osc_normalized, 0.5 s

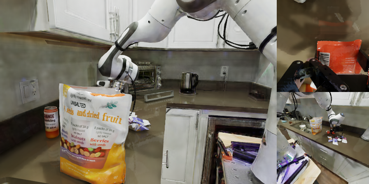R 670 -113 40, 19 32 -93, -87 49 0, 69. Camera 236 527 366, 35 -91 -21, -93 -36 1

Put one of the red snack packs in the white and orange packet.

[-0.209, 0.233, 0.502, 0.282, -0.094, 0.140, 0.33]
